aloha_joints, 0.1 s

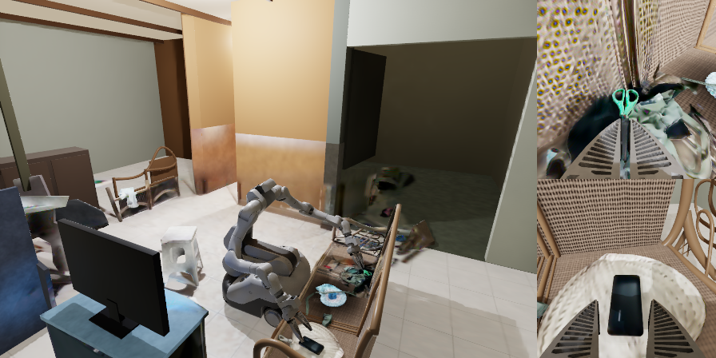R joints -66 -28 28 -112 30 -61 6, 513 -519 80, 70 -12 -70, -17 -99 0, 81. L joints 23 44 27 -66 -22 23 -44, 673 269 67, 55 -50 -67, -67 -74 -1, 12. Camera 887 -1717 1359, -43 85 -30, 89 45 0
[0.399, 0.767, 0.479, -1.156, -0.378, 0.397, -0.774, 0.10, -1.157, -0.491, 0.489, -1.950, 0.521, -1.058, 0.098, 0.68]

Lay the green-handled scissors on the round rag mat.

[0.496, 0.826, 0.422, -1.422, -0.434, 0.554, -0.704, 0.04, -1.278, -0.501, 0.578, -2.085, 0.552, -1.070, 0.160, 0.75]
